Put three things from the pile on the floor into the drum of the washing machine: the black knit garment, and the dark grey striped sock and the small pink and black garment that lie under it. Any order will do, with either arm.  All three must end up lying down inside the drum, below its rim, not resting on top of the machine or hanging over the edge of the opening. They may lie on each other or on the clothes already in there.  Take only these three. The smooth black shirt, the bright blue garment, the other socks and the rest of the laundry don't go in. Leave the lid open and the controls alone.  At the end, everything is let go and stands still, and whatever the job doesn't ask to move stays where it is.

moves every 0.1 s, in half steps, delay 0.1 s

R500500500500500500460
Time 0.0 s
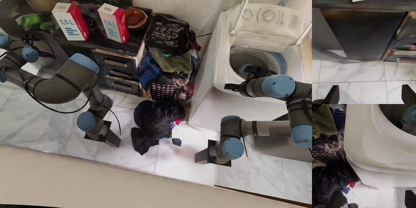C565 R603675351507587548598503481087 L315706436510588546598500479087

R500498500500500500460
R500498500500500500460
R500498500500500500476
R500498500500500500492
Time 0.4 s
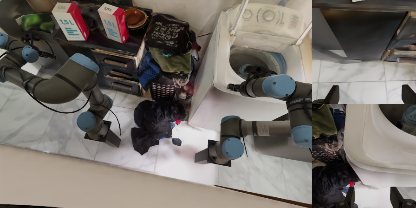C565 R603675351507587548598503481047 L315706436510588546598500479087

hold
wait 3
R494500500
R482498502
R460496506498500501500
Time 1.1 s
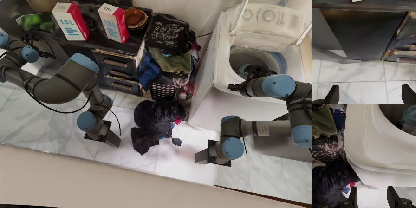C565 R602675351507587548598503481045 L315706436510588546598500479087

R436492510496500501500
R413492511494498502500
R392494512494498502500
R372500515492498503500
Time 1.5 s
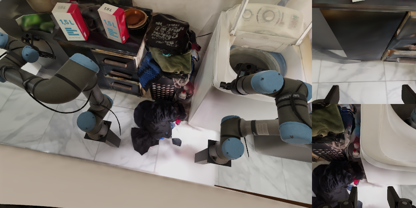C565 R587673353506589546598503482045 L315706436510588546598500479087

R353506517492498503500
R336516521491498503500
R322528524491498503500
R305544525490498501500
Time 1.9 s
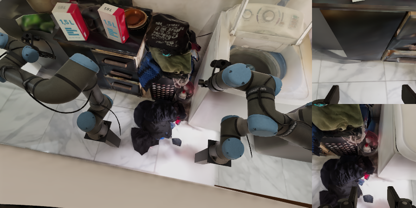C565 R558676356503591541598504483045 L315706436510588546598500479087

R295562527490498501500
R287582527489496504500
R283602527489496504500
R285624526489496504500
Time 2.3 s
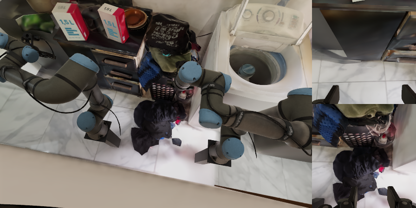C565 R519690361501594534599505485045 L315706436510588546598500479087

R287646525489498504500
R292670522487496505500
R304690519487496505500
R318710519487496505500
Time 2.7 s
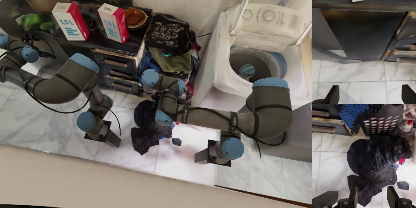C565 R480720365498596527599506487045 L315706436510588546598500479087

R336726515487498505500
R353740511487496505500
R376750503489496504500
R400756499489496504500
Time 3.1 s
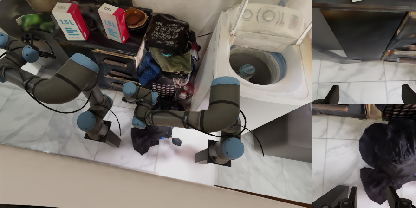C565 R452763367494598519599508488045 L315706436510588546598500479087

R421758493489498504500
R443756488489496504500
R463750485489496504500
R483740481489496504500
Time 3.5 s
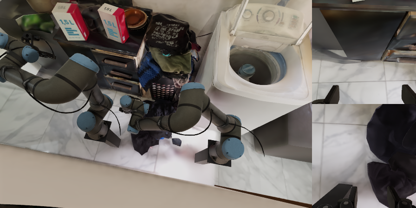C565 R440810365491599512599510490045 L315706436510588546598500479087

R501726478491498503500
R515710476491498505500
R524690477493498505500
R529670475492498503500
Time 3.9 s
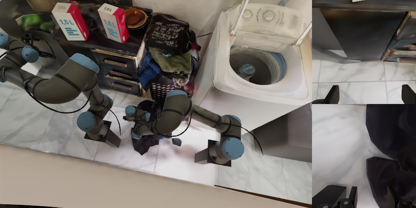C565 R441849361488599505599513491045 L315706436510588546598500479087

R535646477494498502500
R535622479494498502500
R532596483
R523570488496498501500
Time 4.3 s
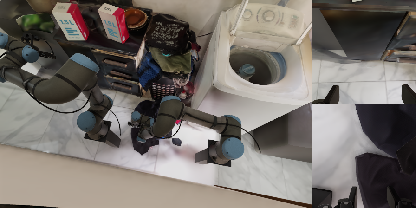C565 R447873357487599502599513492045 L315706436510588546598500479087

R514542493
R505518496
R503504501
hold
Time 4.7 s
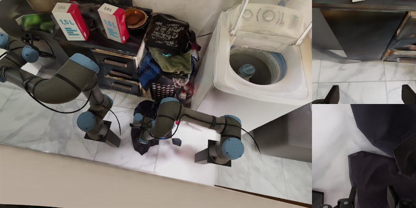C565 R449878356486599501599514492045 L315706436510588546598500479087

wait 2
R496508501
R480528503499502498500
R461556503501502496500
R446580502
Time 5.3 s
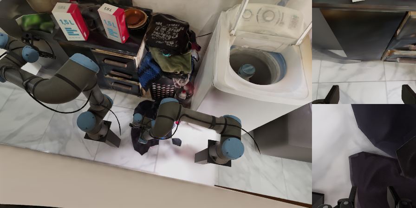C565 R446883357487599501599513491045 L315706436510588546598500479087

R439594496500500494500
R443600494498500494500
R451596492499500492500
R463584492500500494500
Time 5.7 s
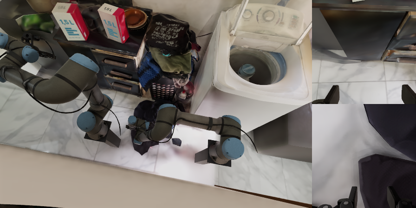C565 R435900356491600500599509491045 L315706436510588546598500479087

R473566490
R487542492499500496500
R494518494
R499504496
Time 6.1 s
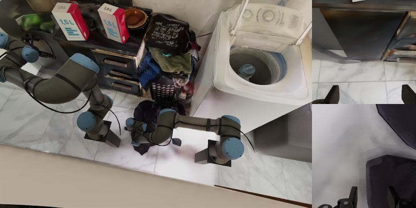C565 R432909355493600500599507491045 L315706436510588546598500479087

hold
hold
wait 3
R500500500500500500460
R500500500500500500460
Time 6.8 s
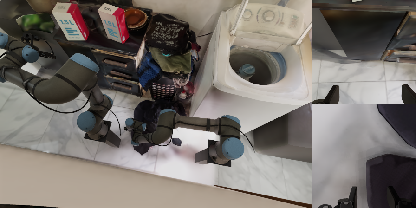C565 R432909355494600500599506491045 L315706436510588546598500479087

R500500500500500500460
R500500500500500500473
R500500500500500500490
R500500500500500500491
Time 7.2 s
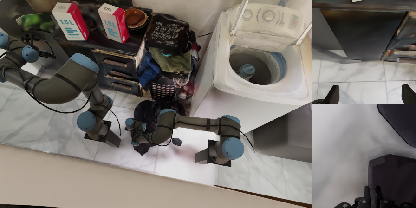C565 R432909355494600500599506491009 L315706436510588546598500479087

R500500500500500500491
R500500500500500500491
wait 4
R502490493
R504480488
R505464477
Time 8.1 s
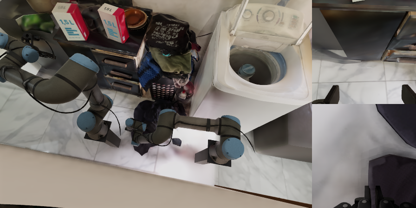C565 R433908354494600500599506491009 L315706436510588546598500479087

R502452474
R505440465
R508432461
R508426457
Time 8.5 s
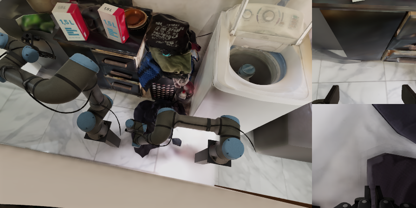C565 R435899348494600500599506491009 L315706436510588546598500479087

R508424455
R503450472
R499476490
R494496502
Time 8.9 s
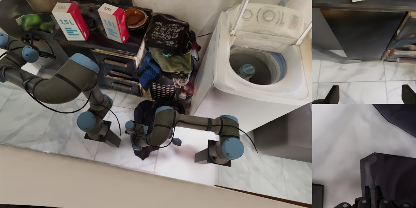C565 R436890342494600500599506491009 L315706436510588546598500479087

R497498503
hold
hold
R514474497
R529452492
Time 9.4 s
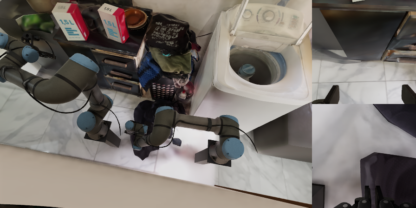C565 R436889342494600500599506491009 L315706436510588546598500479087

R545424484
R550416480
R560402477501500502491
R564396478
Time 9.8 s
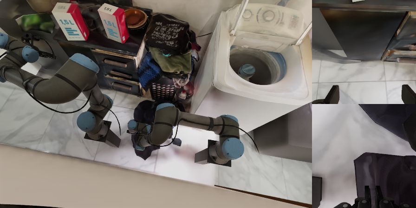C565 R446875339493600500599507491009 L315706436510588546598500479087

R572394477
R575396478
R581400478501498502491
R584404479
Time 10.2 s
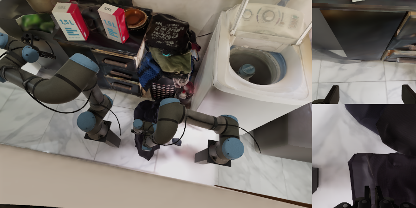C565 R460856336493600501599507491009 L315706436510588546598500479087

R591410481
R594416484
R597416487
R596414490
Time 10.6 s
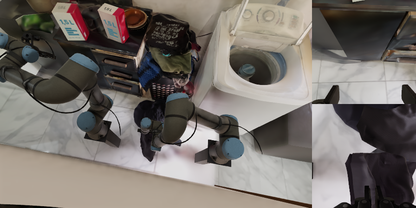C565 R477840333492600501599508492009 L315706436510588546598500479087

R588404497501500504491
R579398502504502505491
R565388509506504506491
R558386514510508505491
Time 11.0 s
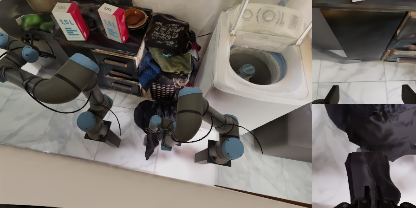C565 R492822333490599503599510491009 L315706436510588546598500479087

R546380518510508505492
R543378519510508505491
R536376519510508505492
R538376523510510505491
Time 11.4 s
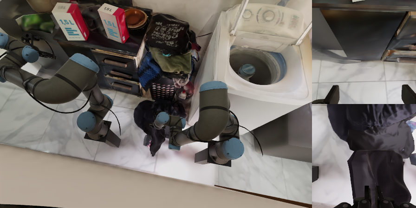C565 R500799336487599510598514487009 L315706436510588546598500479087

R536378524510508505491
R535378522511508507492
R537378521511508507491
R537378521511510507492
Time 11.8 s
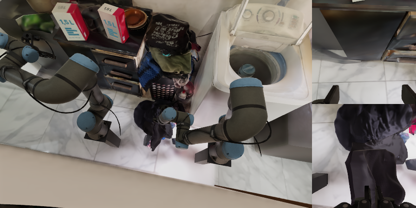C565 R507777341484597518596519482009 L315706436510588546598500479087

R537376521510508505492
R538378523510508505492
R535376522510508505492
R533376522511508507492
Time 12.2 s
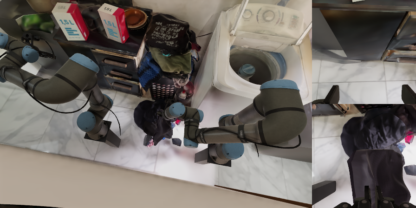C565 R513754345482595525595523479009 L315706436510588546598500479087

R533376522511508507492
R533376522511508507492
R533376522510510505491
R536376524510510505492
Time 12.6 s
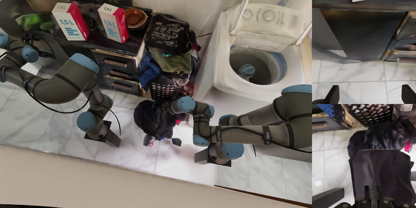C565 R520731349480592532593529475009 L315706436510588546598500479087

R535378522510508505491
R535378522511508507491
R533376522511508507492
R533376522511508507492
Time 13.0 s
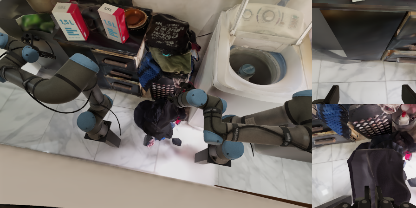C565 R526709353479589540590534472009 L315706436510588546598500479087

R536376524510508505492
R536376524510508505492
R536378524508508506492
R535378522511508507492
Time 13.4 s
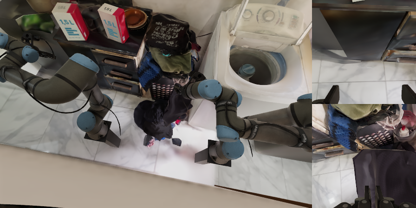C565 R532689357478586546588538471009 L315706436510588546598500479087

R536378524511510507492
R535376522511510507492
R533376522510508505492
R535376522510508505492
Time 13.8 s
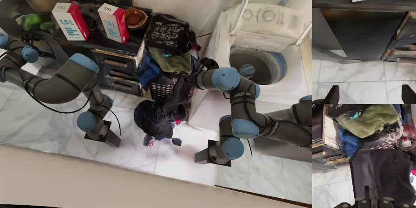C565 R539663361477581553584544468009 L315706436510588546598500479087

R536378524510508505492
R535378522510508505492
R536378524510508505492
R533378522510508505492
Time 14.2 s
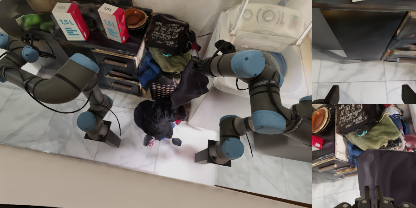C565 R546640365477577560581549468009 L315706436510588546598500479087

R534380524511510507492
R533380522511508507492
R534380524510508505492
R533378522510508505492
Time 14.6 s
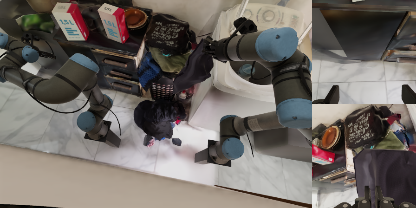C565 R551620369477572565577554467009 L315706436510588546598500479087

R531388521510508505492
R530396519508508506492
R525414517508506504492
R520424514507506502492
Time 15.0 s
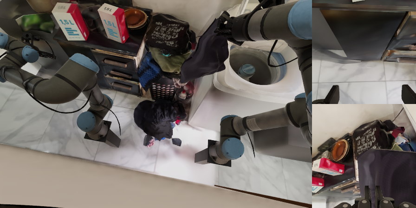C565 R557599373478567571574559466009 L315706436510588546598500479087

R510458509
R501482504
hold
hold
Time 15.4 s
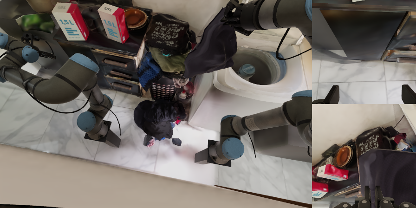C565 R559592374479566573573560466009 L315706436510588546598500479087

hold
R501502504
R510504511499502498492
R523510524499506496492
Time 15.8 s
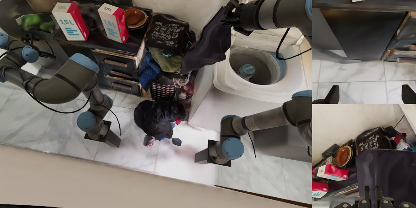C565 R560592375480566573573560466009 L315706436510588546598500479087

R540514537498512494492
R553520549497514492492
R570522561497516491492
R584526566496518489492
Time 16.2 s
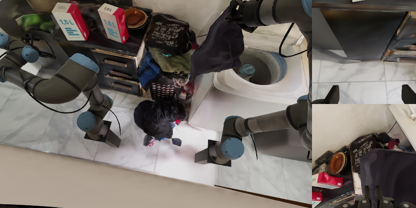C565 R569595383488567573572556460009 L315706436510588546598500479087

R603530570496522489492
R617532574495524487492
R634534574495524487492
R649536569494524487492
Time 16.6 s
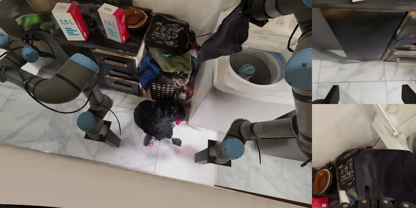C565 R590600396504569572570549448009 L315706436510588546598500479087

R663538562494524489492
R675538554494524489492
R684538542494524489492
R689538527492524490492
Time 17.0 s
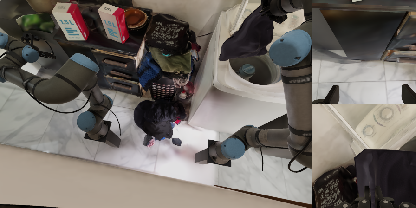C565 R621607406520571567564543436009 L315706436510588546598500479087

R691538514493522492492
R688536500495522491492
R680534488495520491492
R666530478495518491492
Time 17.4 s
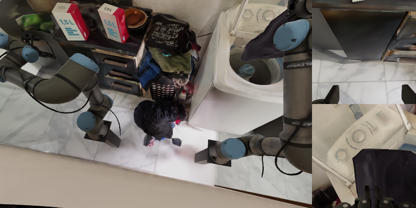C565 R656613407533572561556537426009 L315706436510588546598500479087

R651528473495516493492
R631526469496514495492
R606522470497512497492
R578516475497508497492
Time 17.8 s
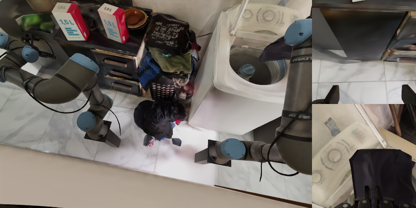C565 R681617402541572556550533420009 L315706436510588546598500479087

R547510484
R521506495
R506504500
hold
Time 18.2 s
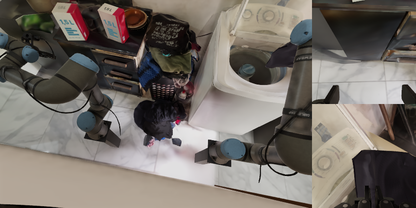C565 R687618400543572555549532419009 L315706436510588546598500479087

hold
hold
hold
R499518504498500501492
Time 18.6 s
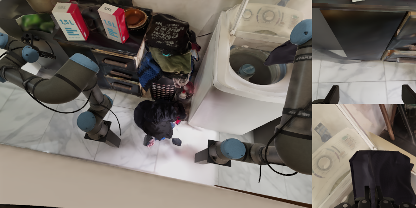C565 R687618400543572555549532419009 L315706436510588546598500479087

R500566513493502505492
R500630519488502508492
R500686517482502510492
R499720504481502513492
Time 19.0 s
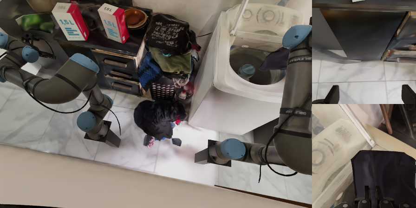C565 R687634402541576550548529417009 L315706436510588546598500479087

R496730489479504514492
R493716475481504513492
R490676470484504510492
R493614475489502506492
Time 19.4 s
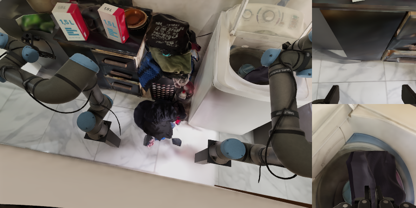C565 R686679400535586538544521412009 L315706436510588546598500479087

R495548487
R501510496
R499498498
hold
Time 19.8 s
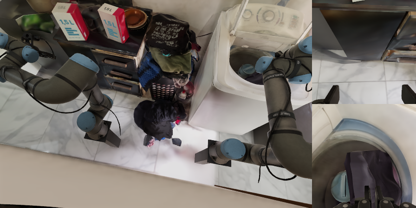C565 R686685398534587536543519412009 L315706436510588546598500479087

hold
hold
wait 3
R502524506494504502492
R509586520481510507492
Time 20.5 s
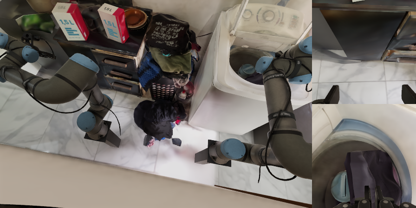C565 R686686398534587535542519411009 L315706436510588546598500479087

R517668532464518512492
R522726528451524517492
R523742511446528516492
R515714495451526513492
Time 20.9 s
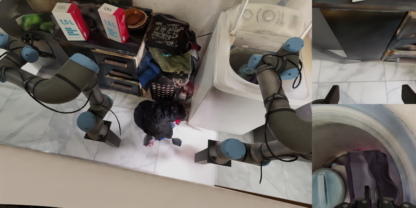C565 R689722402528596505529497404009 L315706436510588546598500479087

R509646490468518505492
R504566494485508501492
R504516499
hold
